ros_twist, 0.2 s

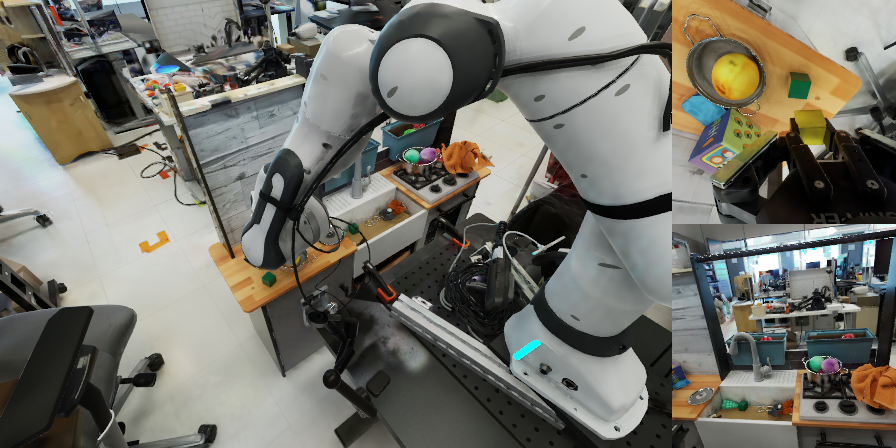R 564 334 100, 26 17 -95, -51 86 2, 31. Camera -15 472 781, 60 -40 -70, -56 -83 -1

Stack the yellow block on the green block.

twist: {linear: {x: -0.001, y: -0.001, z: -0.050}, angular: {x: 0.01, y: -0.03, z: 0.07}}
gripper: {position: 0.000}
